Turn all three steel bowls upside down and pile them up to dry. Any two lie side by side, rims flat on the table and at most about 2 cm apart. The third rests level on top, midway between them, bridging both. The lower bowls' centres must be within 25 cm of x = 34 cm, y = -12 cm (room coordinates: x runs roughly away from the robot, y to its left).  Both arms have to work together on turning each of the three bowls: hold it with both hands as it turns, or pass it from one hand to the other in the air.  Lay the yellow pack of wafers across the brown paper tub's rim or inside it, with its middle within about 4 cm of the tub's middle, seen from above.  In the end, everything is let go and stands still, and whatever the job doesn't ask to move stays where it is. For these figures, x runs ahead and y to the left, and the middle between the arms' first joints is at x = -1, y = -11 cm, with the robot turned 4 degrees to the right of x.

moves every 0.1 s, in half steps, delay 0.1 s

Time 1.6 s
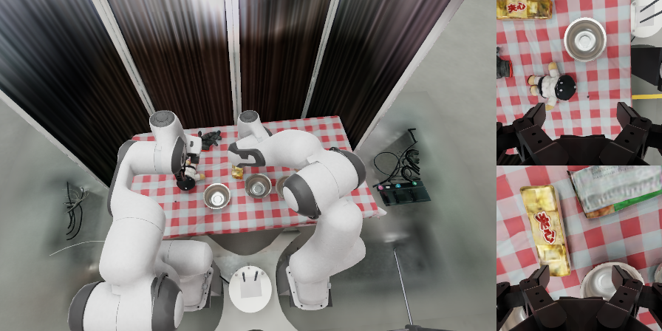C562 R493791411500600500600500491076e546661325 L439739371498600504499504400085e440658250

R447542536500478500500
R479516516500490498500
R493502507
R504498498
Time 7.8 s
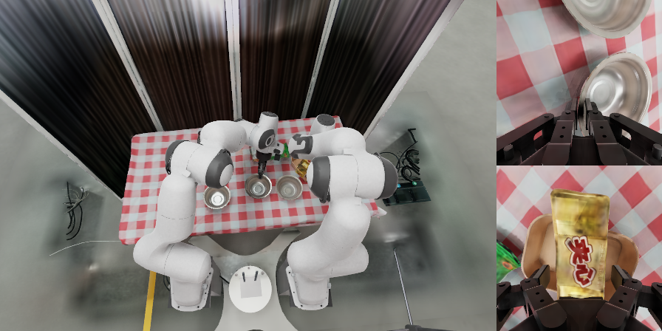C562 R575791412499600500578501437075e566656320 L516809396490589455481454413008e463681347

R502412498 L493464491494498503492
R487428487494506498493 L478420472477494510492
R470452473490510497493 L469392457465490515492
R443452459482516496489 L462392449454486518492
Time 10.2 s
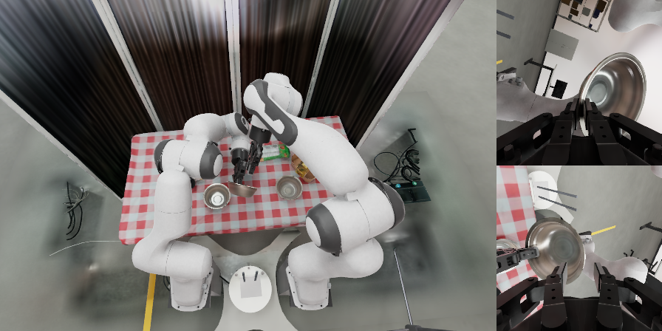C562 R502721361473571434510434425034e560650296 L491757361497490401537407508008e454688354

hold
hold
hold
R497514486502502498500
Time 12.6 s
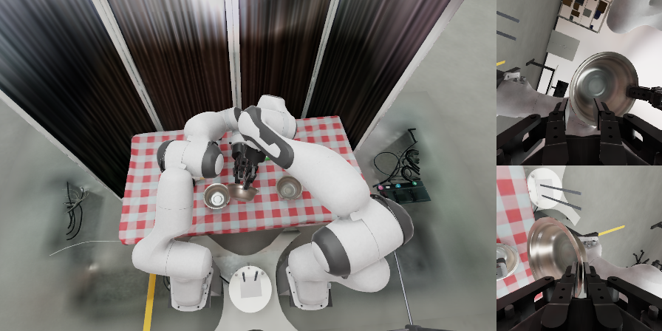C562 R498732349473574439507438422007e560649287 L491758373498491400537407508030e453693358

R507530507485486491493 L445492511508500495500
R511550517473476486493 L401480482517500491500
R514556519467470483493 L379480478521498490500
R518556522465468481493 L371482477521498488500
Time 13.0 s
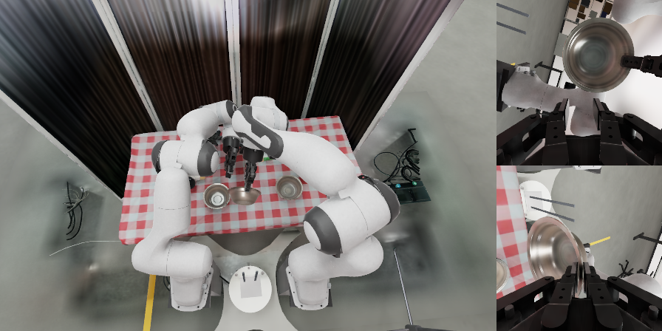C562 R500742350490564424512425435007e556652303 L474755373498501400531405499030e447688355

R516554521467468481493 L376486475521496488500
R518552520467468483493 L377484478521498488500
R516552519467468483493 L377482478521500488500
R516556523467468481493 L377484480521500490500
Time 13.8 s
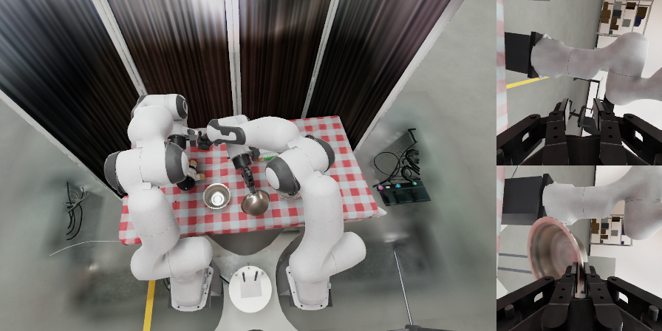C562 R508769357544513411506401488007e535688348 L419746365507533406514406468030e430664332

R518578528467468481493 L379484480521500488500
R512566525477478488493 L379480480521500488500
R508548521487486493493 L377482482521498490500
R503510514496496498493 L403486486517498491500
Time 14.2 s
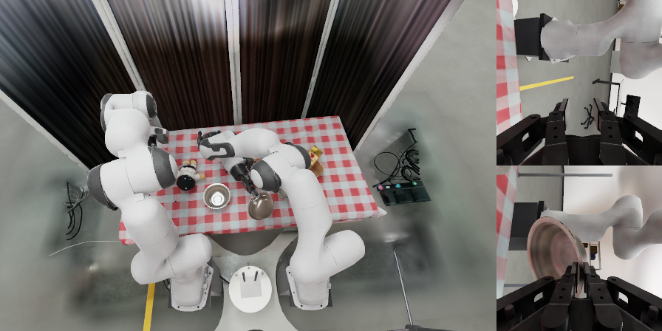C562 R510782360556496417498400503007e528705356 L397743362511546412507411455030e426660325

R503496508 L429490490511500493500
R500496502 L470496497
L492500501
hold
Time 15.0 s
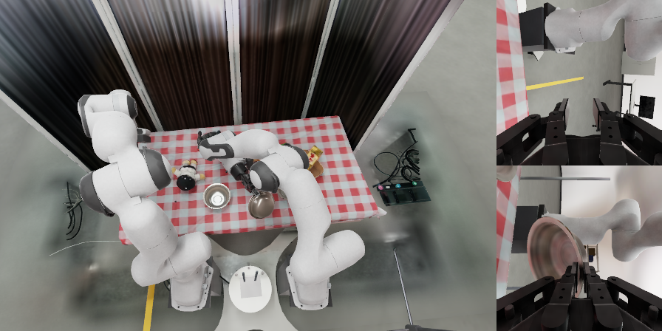C562 R510783361556497417499400503007e528706356 L388741360512549414505413451030e424659323

hold
R500520500511500509493
R500540502523500516493
R502536500521498516493
R504522496511498509493
R502520498510500505493
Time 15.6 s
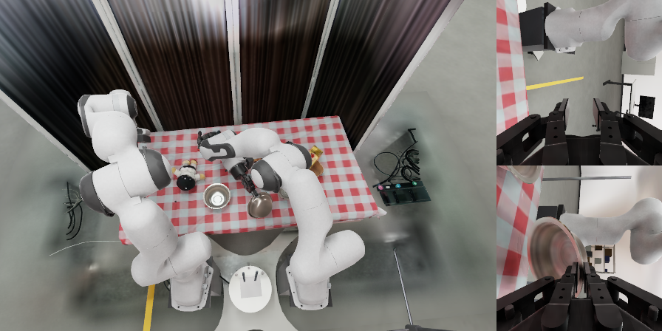C562 R510789362556512418507401491007e529702355 L388741360512549414505413451030e424659323

R502518500510500505493
R499508506508500505514
R495504510507498507508
R491506513511498507518
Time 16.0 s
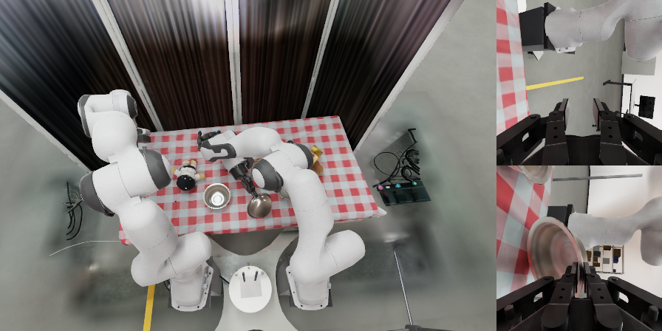C562 R509790363555518419510402486016e529699354 L388741360512549414505413451030e424659323

R491508515513498509509
R493510513513500509519
R495512512511500509512
R497516510513500509523
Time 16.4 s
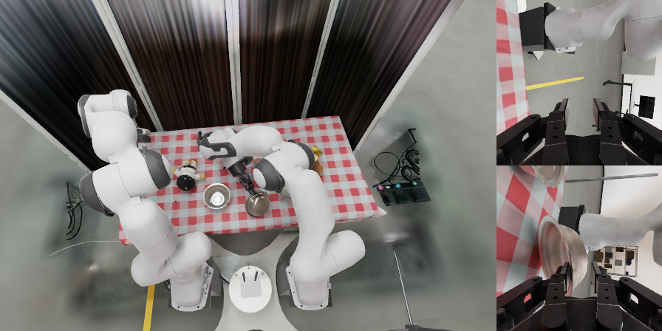C562 R507792366553530421517404476037e530696352 L388741360512549414505413451030e424659323

R495518508515498509514
R498522502515498509527
R500524498515498509519
R502532500515500511519
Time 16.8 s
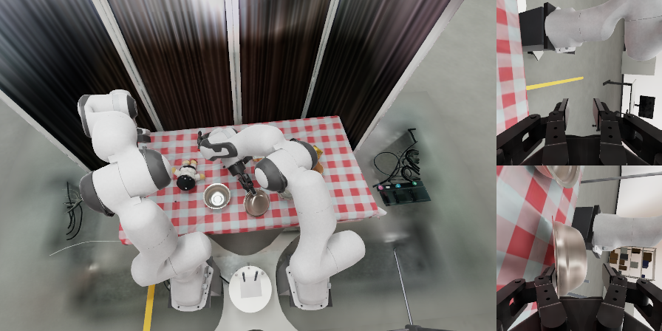C562 R506796367551542425524409466063e532691351 L388741360512549414505413451030e424659323

R502536502517500511510
R499544506517500511508
R498550506517498511500
R484530521509498507500
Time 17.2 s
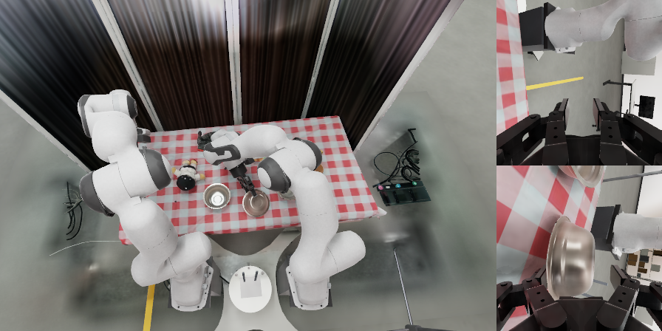C562 R505805368548554430531416456072e532690350 L388741360512549414505413451030e424659323

R475510536
R463492555
R461492557
R468458547
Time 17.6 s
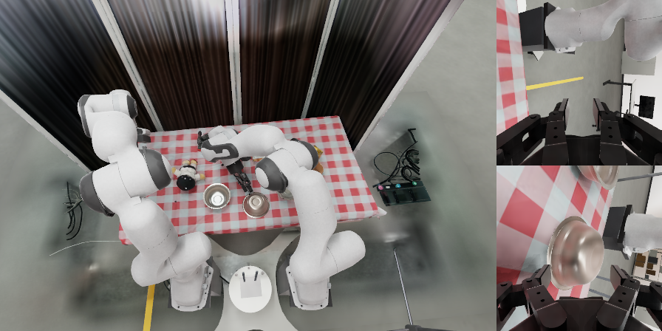C562 R500804377547554431531416456072e531693351 L388741360512549414505413451030e424659323

R472426542
R478416526506510501491
R477432512510520501491
R477456506516534501485
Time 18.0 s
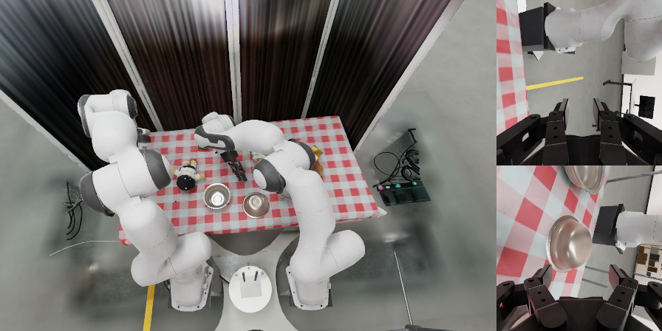C562 R493788383540558429526419448062e532690350 L388741360512549414505413451030e424659323

R469466513524544502491
R467476515526548504485
R471486512524546502491
R469500511526546502484
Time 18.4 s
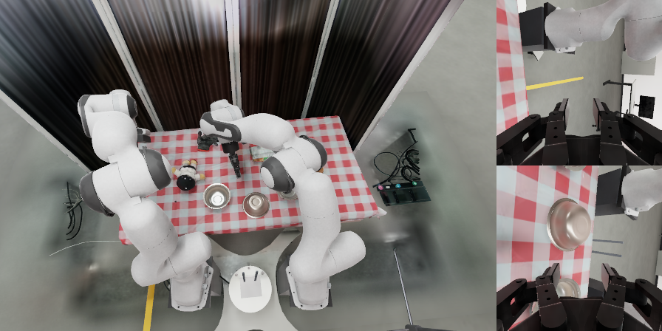C562 R487783387515571431506430429044e537680345 L388741360512549414505413451030e424659323

R469502513526546502490
R471504512526546502492
R469510511526546504500
R463528507526546504500
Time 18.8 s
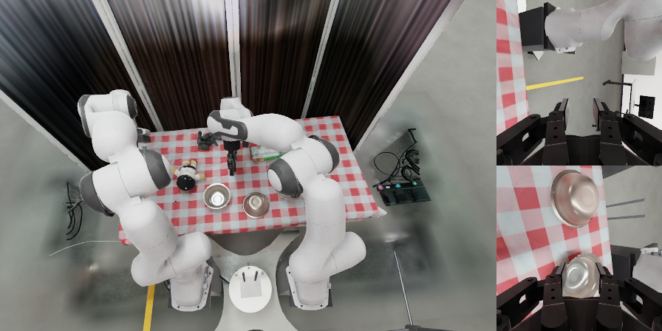C562 R481783390495582443484443420035e540673339 L388741360512549414505413451030e424659323

R460538503526548502500
R464552495518534502500
R471558488512520501500
R487538493504510500500
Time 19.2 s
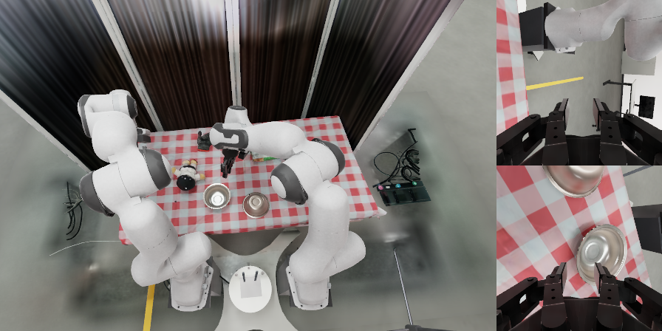C562 R473793389481589458463454420035e541668334 L388741360512549414505413451030e424659323

R496512502
R500494502
hold
hold
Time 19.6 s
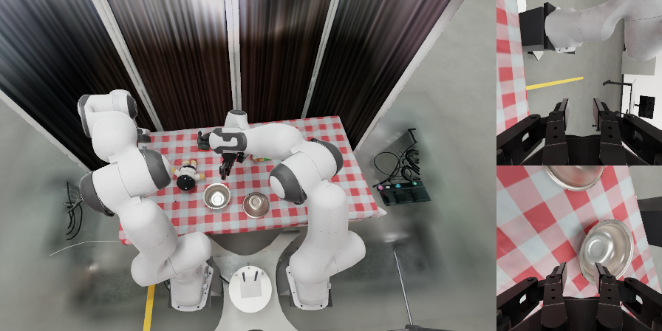C562 R473793390480589458462454420035e540669334 L388741360512549414505413451030e424659323

hold
hold
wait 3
R493528489
R486554477
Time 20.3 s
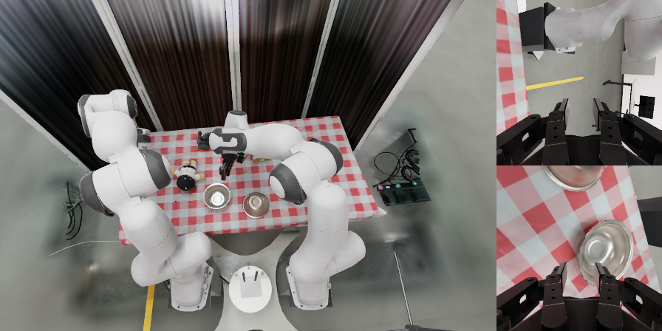C562 R473795389480589458462454420035e540670335 L388741360512549414505413451030e424659323

R482568470
R484558475
R489536483
R493530487
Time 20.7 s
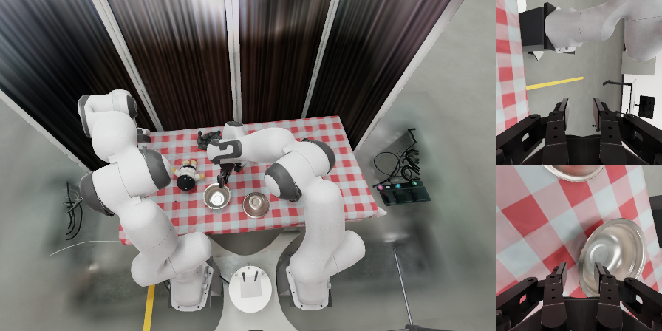C562 R470808383480589458462454420035e537673338 L388741360512549414505413451030e424659323

R495516494502500500466
R498504498502500500466
R500498500500500500469
R502498498500500500479
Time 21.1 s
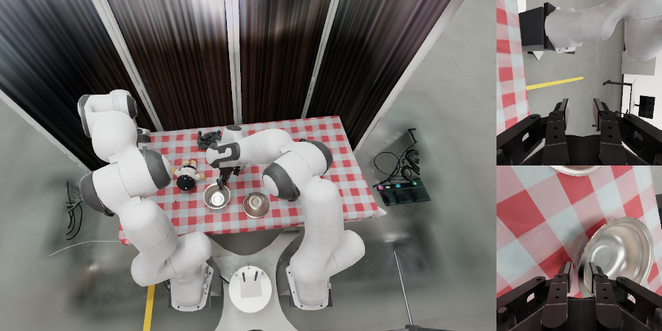C562 R469809383480589459462454419012e536674339 L388741360512549414505413451030e424659323

R502500498500500500488
R502500498500498500492
R504482496496498498492 L528492502504500498500
R504464494492500497492 L556486505508498497500
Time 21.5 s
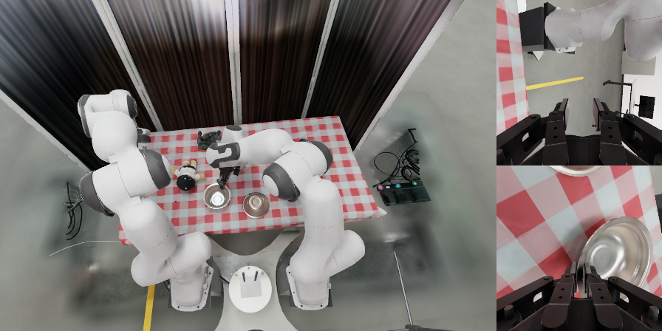C562 R469809382480589458463454420008e537673338 L389741361513550414504413450030e425658321

R509424483476500494492 L598474504513498493500
R514400473463500491493 L616470504517498491500
R515404469453498490493 L624472504517496491500
R512426473451500490493 L622474506519496492500
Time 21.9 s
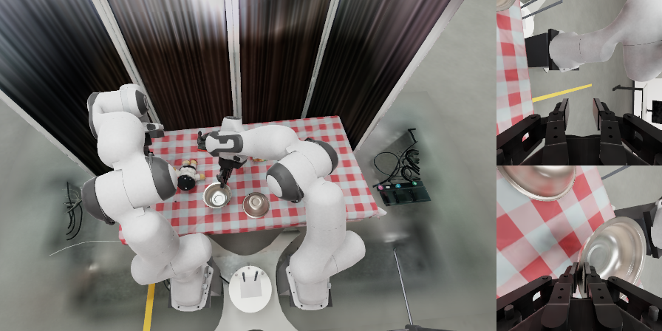C562 R472790377485577439460439432008e538673338 L412735362517558420500419441030e431654313

R511450467449500488493 L620476504517496489500
R510452471451498490493 L620476504517496491500
R510448473451498490493 L622478500517496491500
R510450473451500488493 L625484498517496491500
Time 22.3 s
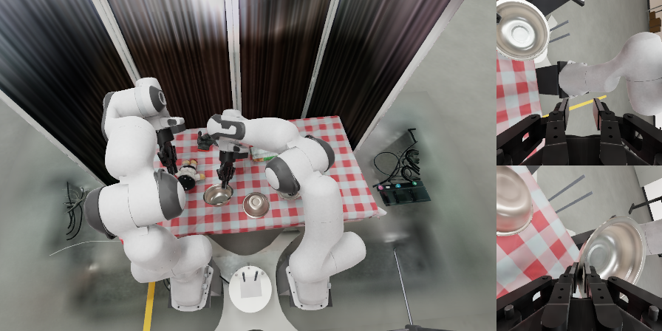C562 R475779369491547412453420462008e538682347 L440729364523567429494428431030e438651300

R510458475451500488493 L623500488515496493500
R508460473451500490493 L622510480513498493500
R510458475451500490493 L594522476508498495500
R510458475451500490493 L564526475506496497500
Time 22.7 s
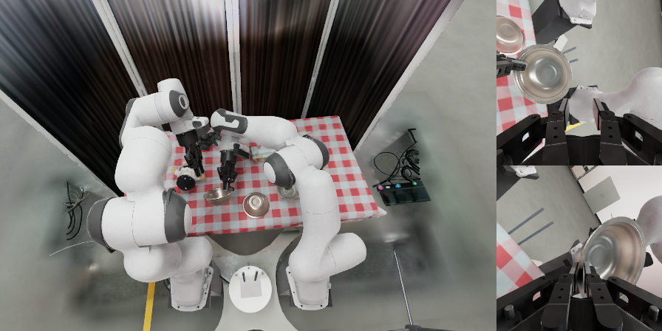C562 R477772363494517402447416489008e538691353 L461730360526570434492434426030e442649293

R508464481461498491493 L525518488
R505474484472498494493 L508506497
R501484494488500497493
R500492500
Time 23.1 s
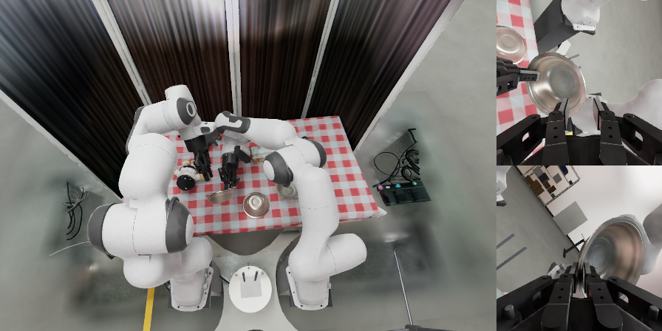C562 R479767359495496400443418506008e539697357 L464732359528571436492435424030e443649289

hold
hold
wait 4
L507514483504498500500
L515526467508496501500
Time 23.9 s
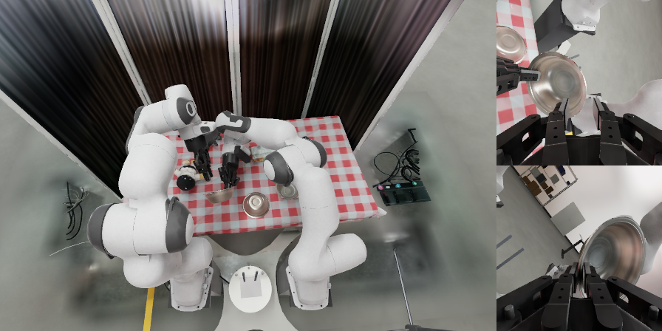C562 R479766360494496400443418506008e539697357 L464732359528571436493435424030e443649287

L520538454510494501500
L520540456508494501500
L517536465506496501500
L514532473
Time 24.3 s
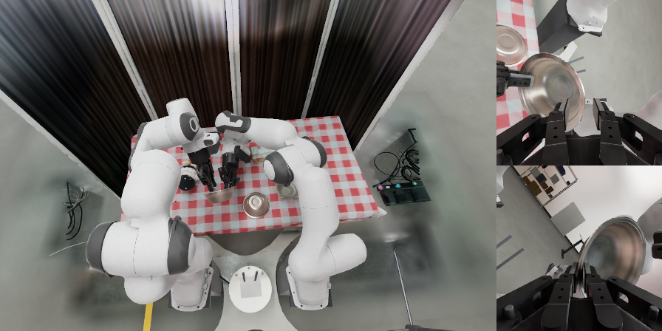C562 R479766360494496400443418506008e539697357 L468740350530575441496439421030e445650278

L510520481502498498470
L507516487502498498470
L502508494502500500473
L502502498502502500481
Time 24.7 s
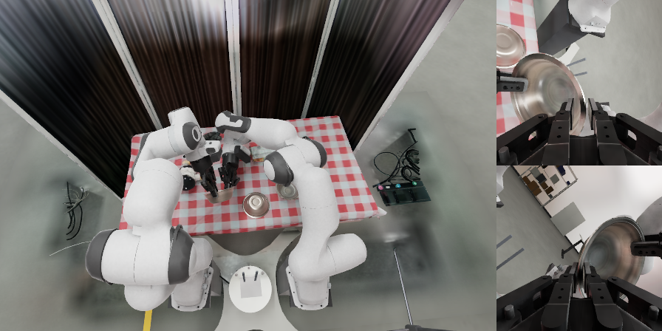C562 R479767360494496400443418506008e539697357 L470744347531576442497440420010e445650274

L502498502500502500490
L500500502500500500491
R498500498500500500523 L500500502500500500491
R498500498500500500523 L500500502500500500491
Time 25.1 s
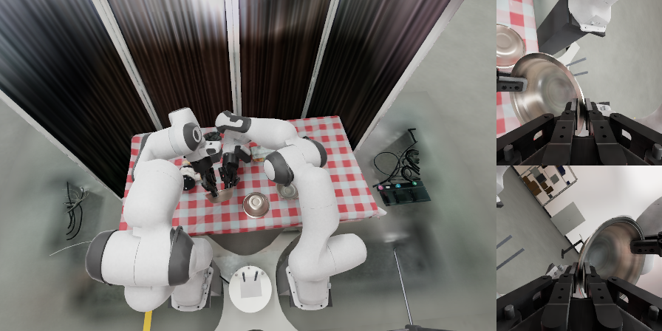C562 R479766360494496400443418506009e539697357 L470744347531576442497440420009e446650274

R498500498500500500522
R500502500500500500513
R502502524
R504502547
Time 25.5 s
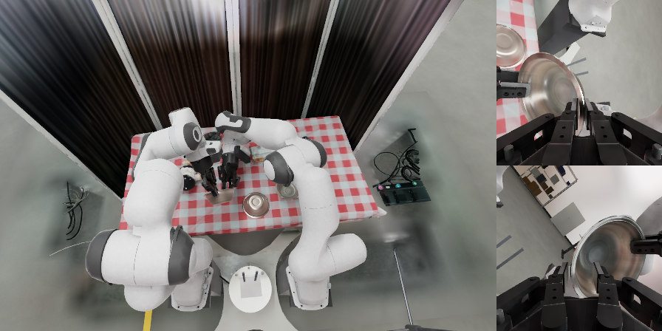C562 R479766362494497400443418506031e539700358 L470744347531576442497440420008e445650274

R506502575
R507504587
R521508564508492505500
R535510535515486511500
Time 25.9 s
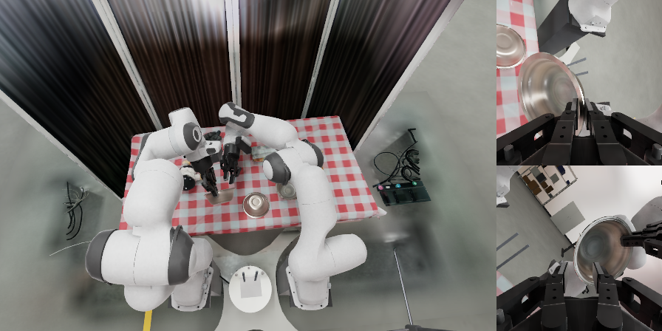C562 R481767376494498400444417505031e539707361 L470744347531576442497440420008e445650274

R558514521529478518500
R570518530534476523500
R577524537538476525500 L502510502490502501492
R575524534534476525500 L506522504480504502492
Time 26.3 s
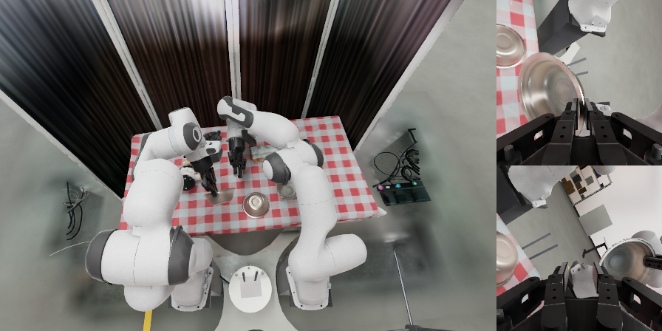C562 R495771383510524404462411474031e540702360 L470745346530573439496437423008e444650282

R574524530534474525500 L509542515463508505492
R572522530534474525500 L510550521457510506492
R574524530536476525500 L510550523455512506492
R576524528536476525500 L510546523457510506492
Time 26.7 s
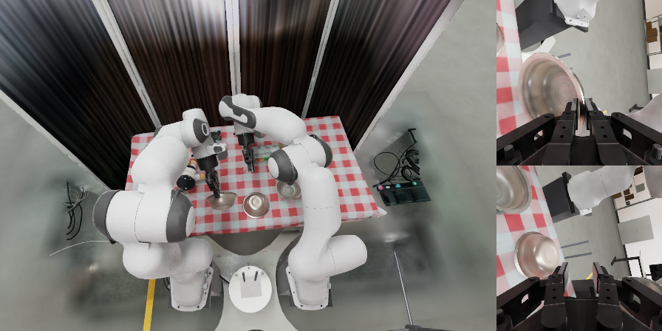C562 R510775390519551416486417446031e545688354 L472755349522552417495416446008e442654308

R576526528536476525500 L510544519455510506492
R574528528534474523500 L510548521455510504492
R578534531534474523500 L510554523455510504492
R580538529536476525500 L510554523455510506492
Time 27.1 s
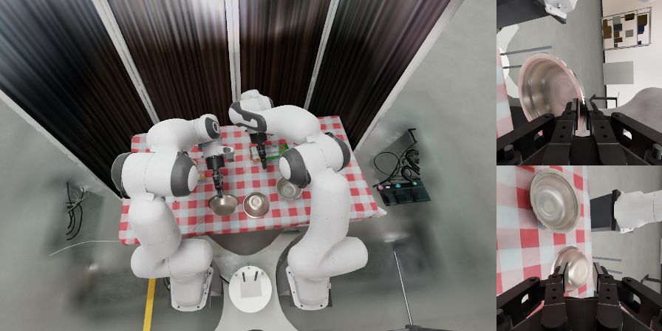C562 R523780397522571433508431429031e552675345 L473765352515526405496404473008e441666334

R586548525536476525500 L512564523455510506492
R592556522534476525500 L512576525455510504492
R571558510523482516500 L508566521470506503492
R550550502515490509500 L504548518484504501492
